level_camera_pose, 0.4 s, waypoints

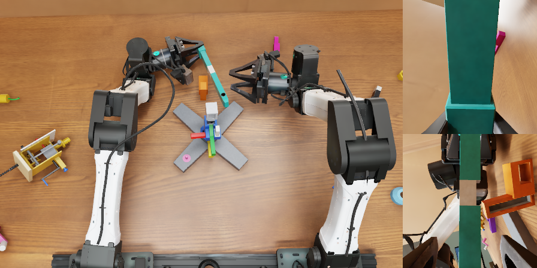R 91 806 441, -97 18 18, 13 97 -22, 55. L -2 852 570, 95 -3 31, 11 96 -24, 30. Camera 913, 0 94 34, 100 0 0
R523702360403518518513597478055 L499713392595497531511596476030

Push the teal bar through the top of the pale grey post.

R525698361403519513519598500055 L481703392591496542513597481000
